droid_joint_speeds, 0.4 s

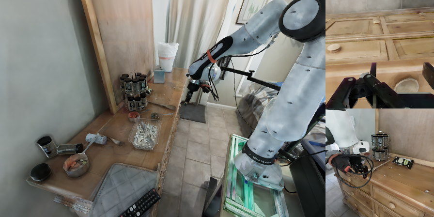R joints -8 1 -20 -143 19 150 -54, 451 -216 344, 20 8 -98, -20 98 4, 71. Camera 238 599 817, 37 -75 -55, -88 -47 6

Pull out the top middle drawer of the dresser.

[-0.26, 0.42, 0.10, 0.26, 0.75, 0.00, -0.82, 0.20]
